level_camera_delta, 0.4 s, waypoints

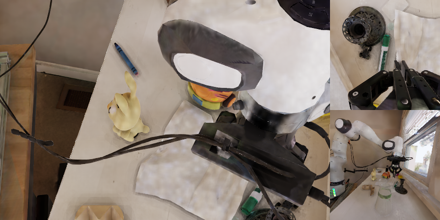R 128 637 288, 0 100 0, -88 0 48, 9. Camera 720, 0 86 51, 100 0 0

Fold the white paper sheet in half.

R489458488500500500492
